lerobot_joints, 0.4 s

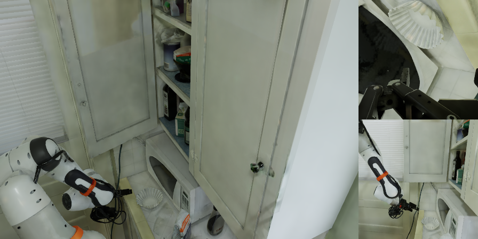R joints -106 -35 135 -133 -118 154 136, 534 176 131, 79 -26 -56, -8 86 -50, 88. Camera -285 -455 1235, 77 32 -55, 38 -93 0
{"j1.pos": -105.6, "j2.pos": -35.2, "j3.pos": 135.4, "j4.pos": -133.0, "j5.pos": -117.8, "j6.pos": 154.0, "j7.pos": 136.2, "grip.pos": 100}

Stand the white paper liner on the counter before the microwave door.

{"done": true}
